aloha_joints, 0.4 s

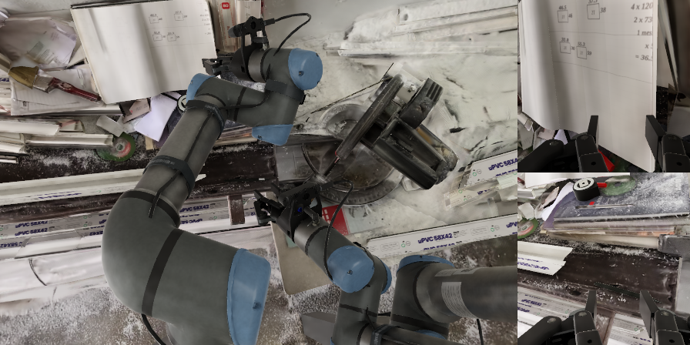R joints -24 -86 -155 14 60 40, 397 -56 153, 69 36 -63, 31 -93 -19, 40. L joints -115 -130 -76 -42 138 -37, 737 31 196, 55 56 -62, 46 -82 -34, 44. Camera 178 51 1021, 29 -11 -95, -14 -99 7
[-2.016, -2.274, -1.323, -0.733, 2.416, -0.639, 0.50, -0.412, -1.493, -2.704, 0.252, 1.053, 0.707, 0.46]

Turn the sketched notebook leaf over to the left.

[-2.005, -2.304, -1.300, -0.713, 2.414, -0.624, 0.51, -0.412, -1.493, -2.704, 0.252, 1.053, 0.707, 0.46]
